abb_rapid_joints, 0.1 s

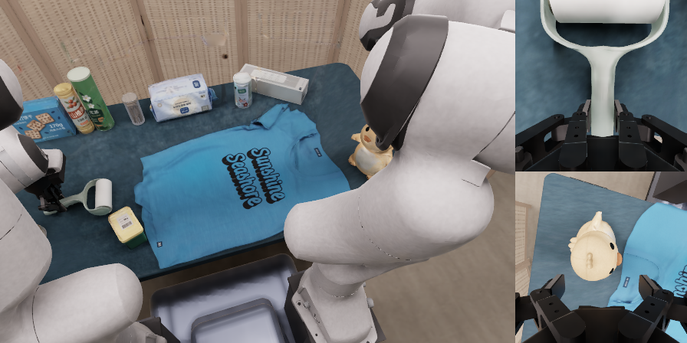R joints -18 -19 -21 -141 -7 123 85, 336 -527 271, 2 1 -100, -27 96 1, 85. L joints 6 18 12 -140 -14 155 75, 447 400 37, -2 -4 -100, -100 1 2, 24. Camera -198 -10 861, 57 -17 -80, -29 -96 0
T_ROB_R: MoveAbsJ [-18.4,-19.2,-21.0,-141.2,-6.9,123.2,85.2], vmax, fine, tool0;
T_ROB_R: g_MoveTo 84.9;
T_ROB_L: MoveAbsJ [5.6,17.6,11.9,-140.4,-13.5,155.2,74.9], vmax, fine, tool0;
T_ROB_L: g_MoveTo 23.9;

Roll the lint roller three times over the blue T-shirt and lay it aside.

T_ROB_R: MoveAbsJ [-18.9,-19.9,-20.5,-141.9,-8.5,122.8,86.7], vmax, fine, tool0;
T_ROB_L: MoveAbsJ [6.2,20.0,11.4,-137.5,-14.2,155.9,75.3], vmax, fine, tool0;
T_ROB_L: g_MoveTo 0.4;
